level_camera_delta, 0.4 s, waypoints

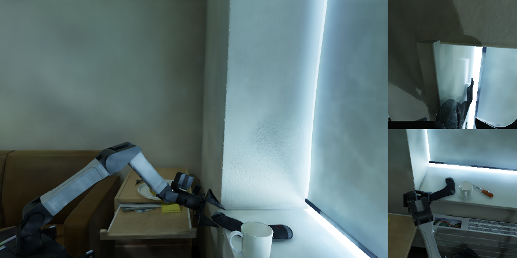R 101 475 961, 93 36 -4, 36 -93 0, 73. Camera 568, 0 14 99, 100 -1 0

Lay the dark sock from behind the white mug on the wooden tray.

R498500495500500500455
